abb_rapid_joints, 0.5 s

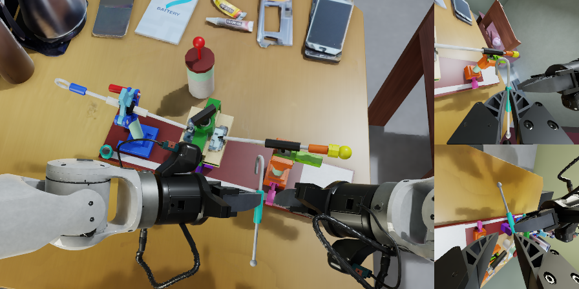R joints 47 -60 -82 -135 -10 5 -16, 302 -39 186, 22 67 -71, -1 72 69, 29. L joints 19 -20 20 -126 -112 8 -6, 303 8 170, 25 -87 -43, -41 -50 76, 11. Camera 92 42 834, 40 4 -91, 11 -99 0
T_ROB_R: MoveAbsJ [47.0,-59.8,-81.7,-135.4,-10.1,5.4,-15.9], vmax, fine, tool0;
T_ROB_R: g_MoveTo 28.9;
T_ROB_L: MoveAbsJ [18.7,-19.6,20.4,-125.8,-112.3,7.9,-6.1], vmax, fine, tool0;
T_ROB_L: g_MoveTo 10.6;

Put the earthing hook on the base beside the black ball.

T_ROB_R: MoveAbsJ [39.1,-55.6,-88.3,-134.2,-31.6,19.1,-26.8], vmax, fine, tool0;
T_ROB_R: g_MoveTo 29.9;
T_ROB_L: MoveAbsJ [18.6,-19.7,20.1,-125.7,-112.2,7.9,-6.2], vmax, fine, tool0;
T_ROB_L: g_MoveTo 0.0;
